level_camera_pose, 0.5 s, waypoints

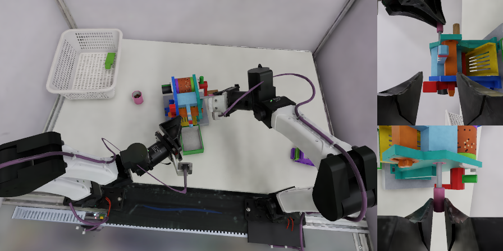R 103 660 456, -78 49 38, -11 -71 69, 16. L -20 662 347, 78 3 63, 1 100 -5, 49. Camera 829, 1 89 46, 100 -1 0
R526665364422549538489429569016 L495666337578503563501600495049

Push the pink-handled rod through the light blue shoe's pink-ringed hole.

R524665364421549538490429570000 L495665337578503563501600495050
